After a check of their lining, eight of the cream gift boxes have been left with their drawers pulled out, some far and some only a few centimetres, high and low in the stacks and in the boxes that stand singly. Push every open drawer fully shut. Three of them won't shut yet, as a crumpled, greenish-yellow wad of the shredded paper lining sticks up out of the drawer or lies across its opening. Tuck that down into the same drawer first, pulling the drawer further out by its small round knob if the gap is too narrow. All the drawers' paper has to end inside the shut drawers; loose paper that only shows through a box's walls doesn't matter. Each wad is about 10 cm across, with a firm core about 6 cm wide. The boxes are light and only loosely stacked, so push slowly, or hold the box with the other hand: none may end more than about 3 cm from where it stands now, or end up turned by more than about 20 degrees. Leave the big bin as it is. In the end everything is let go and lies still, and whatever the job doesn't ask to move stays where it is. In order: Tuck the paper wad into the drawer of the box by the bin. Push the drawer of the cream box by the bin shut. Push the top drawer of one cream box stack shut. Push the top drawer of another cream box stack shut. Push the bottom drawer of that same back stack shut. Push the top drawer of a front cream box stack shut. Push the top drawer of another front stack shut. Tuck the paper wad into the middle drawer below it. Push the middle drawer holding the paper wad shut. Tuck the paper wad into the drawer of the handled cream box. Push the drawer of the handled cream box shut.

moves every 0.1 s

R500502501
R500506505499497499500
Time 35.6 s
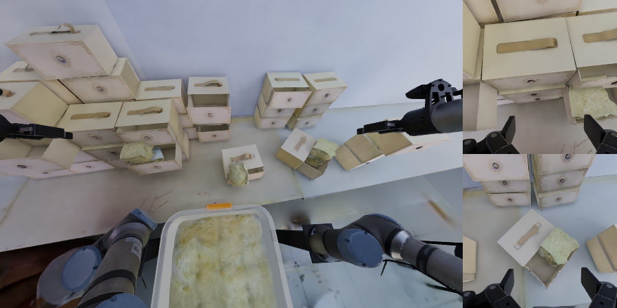C561 R635596328498588547600501504087 L367593315496588547600502504088

R500514510497494498500
R500524517496489496500
R501534523494485495500
R503544528493481494500
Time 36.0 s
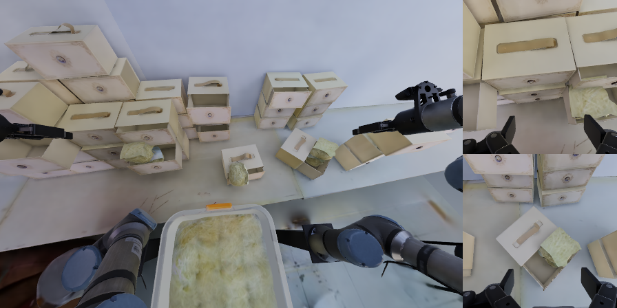C561 R635601331496590544599498512087 L367593315496588547600502504088

R506554532492477494500
R510562534491474495500
R514569535491472496500
R518574534492470497500
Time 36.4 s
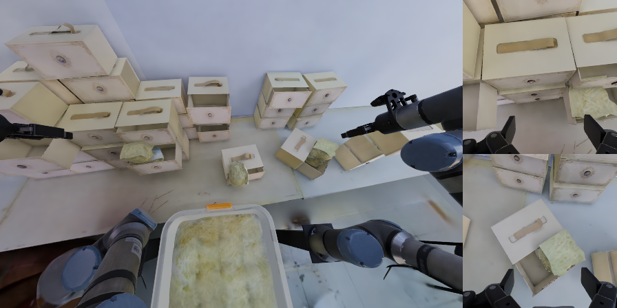C561 R637615339492593536594495532087 L367593315496588547600502504088

R522578532493470498500
R525580528494469500500
R528580524496470501500
R529577519497471502500
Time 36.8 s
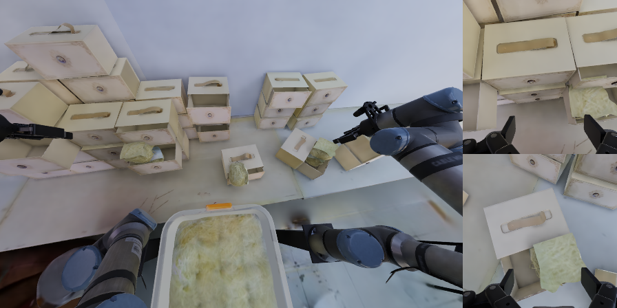C561 R643634346485595528583497555087 L367593315496588547600502504088

R529573515499473503500
R527566511500476503500
R524557507500480503500
R520547504501484503500
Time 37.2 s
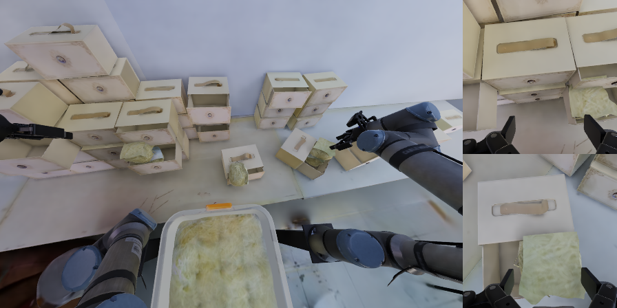C561 R649650349477595523570499571087 L367593315496588547600502504088

R515534502501488502500
R510522501500493502500
R506513501500496501500
R503507500
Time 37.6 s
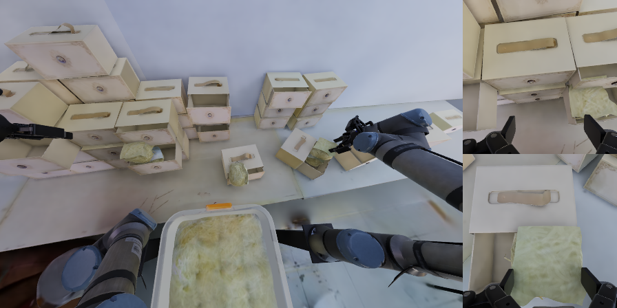C561 R652656349474594522564500577087 L367593315496588547600502504088

R502504500
R501502500
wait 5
R499505501
R497509502
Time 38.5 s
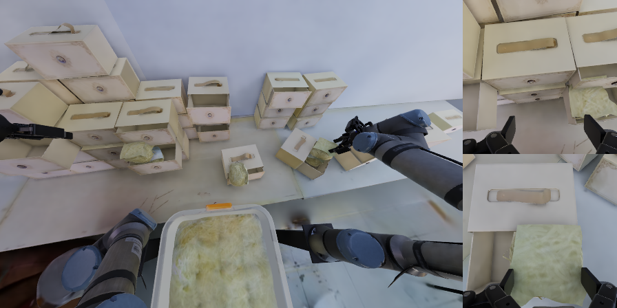C561 R652657350474594522564500577087 L367593315496588547600502504088

R496513503
R496515504
R496515504
R496514504
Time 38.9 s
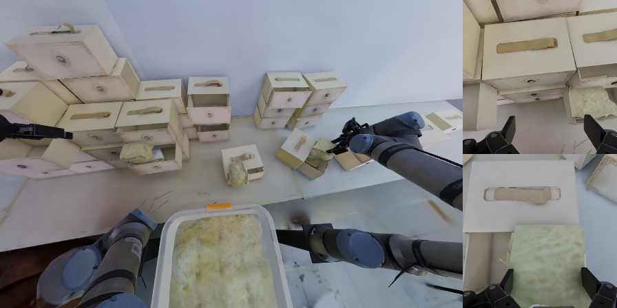C561 R652661350474594522564500577087 L367593315496588547600502504088

R496513503
R497509503
R497509502
R497508502
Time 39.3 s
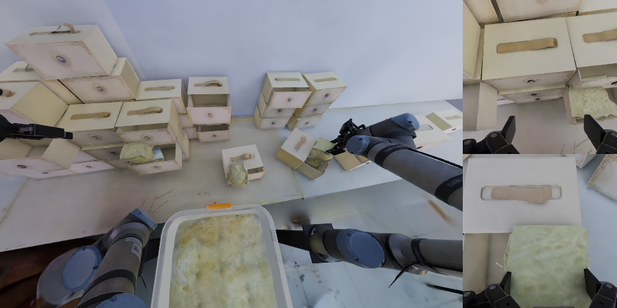C561 R651663351474594522564500577087 L367593315496588547600502504088

R497508502
R497508502
R498507502
R498507502
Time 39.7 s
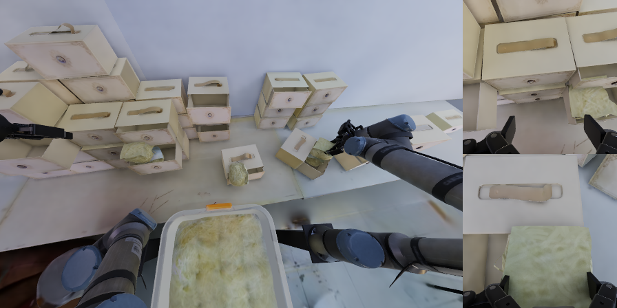C561 R650665351474594522564500577087 L367593315496588547600502504088

R498506502
R498505502
R498505502
R498504501
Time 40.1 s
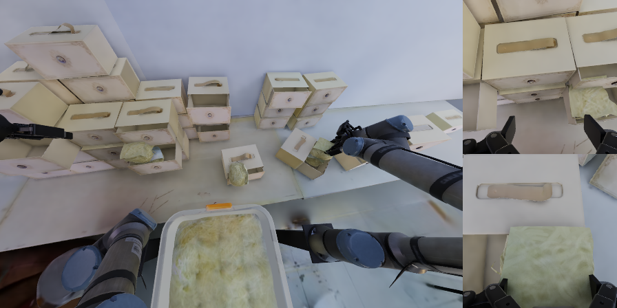C561 R650666352474594522564500577087 L367593315496588547600502504088

R498504501
R499504501
R499504501
R499504501
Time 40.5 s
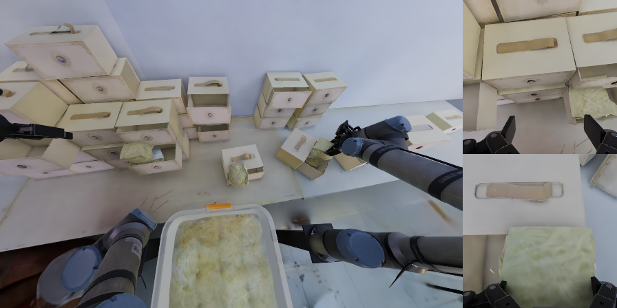C561 R650667352474594522564500577087 L367593315496588547600502504088

R499504501
R498504501
R498504501
R498504501
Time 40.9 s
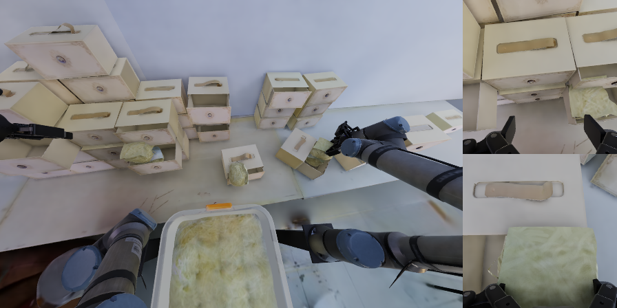C561 R650668352474594522564500577087 L367593315496588547600502504088

R498504501
R499503501500500500460
R499502501500500500460
R500501501500500500460
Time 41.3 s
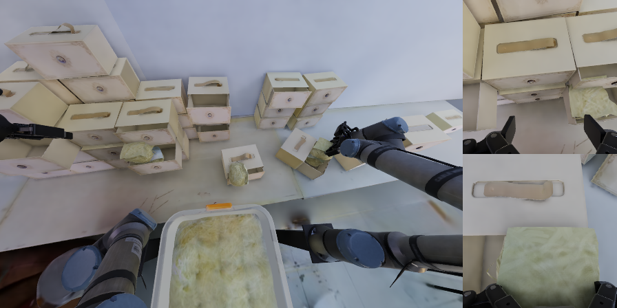C561 R649669352474594522564500577079 L367593315496588547600502504088

R500500500
R499500500500500500460
R499499500500500500460
R499499500500500500460
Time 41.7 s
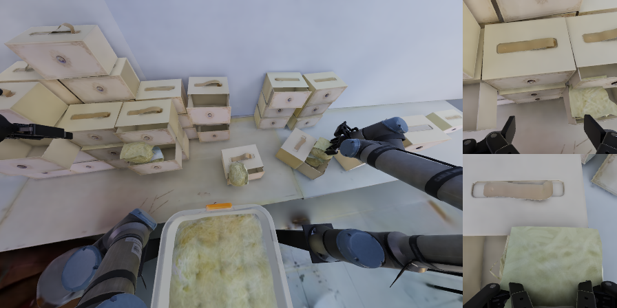C561 R649669353474594522564500577054 L367593315496588547600502504088

R500499500500500500460
R500500500500500500460
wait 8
R496491494
R491484489
R488484484
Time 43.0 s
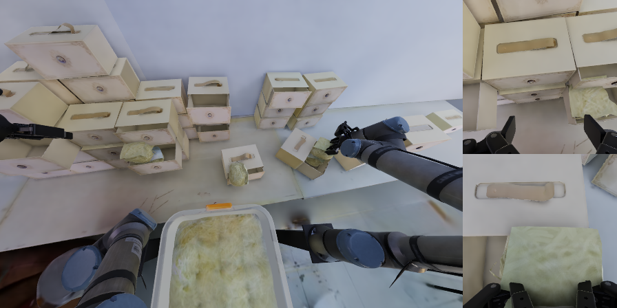C561 R649668352474594522564500577053 L367593315496588547600502504088

R485488481
R485493480
R485496480
R485498480
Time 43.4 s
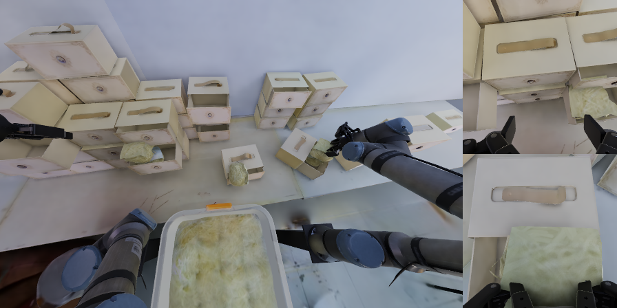C561 R645665347474594522564500577053 L367593315496588547600502504088

R485499480
R487500483
R488505485
R490510487
